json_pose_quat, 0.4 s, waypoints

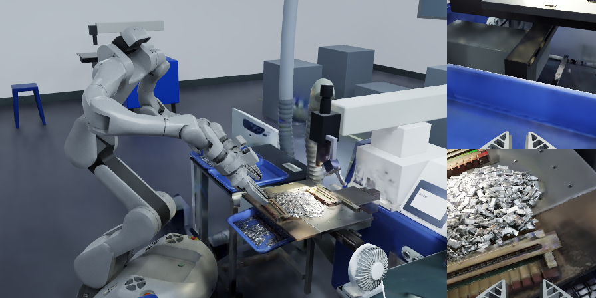R 611 -181 80, 56 36 -74, 39 -91 -15, 24. L 468 285 -43, 81 -37 -46, -42 -91 0, 11. Camera 955 -1619 811, -31 89 -34, 94 33 0
{"right": {"position": [0.611, -0.181, 0.080], "rotation": [0.137, -0.920, -0.163, -0.330], "gripper": 0.024}, "left": {"position": [0.468, 0.285, -0.043], "rotation": [0.110, 0.835, -0.183, 0.507], "gripper": 0.011}}

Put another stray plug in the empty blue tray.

{"right": {"rotation": [0.137, -0.920, -0.164, -0.329], "gripper": 0.025}, "left": {"position": [0.500, 0.263, 0.013], "rotation": [0.134, 0.829, -0.228, 0.492], "gripper": 0.023}}
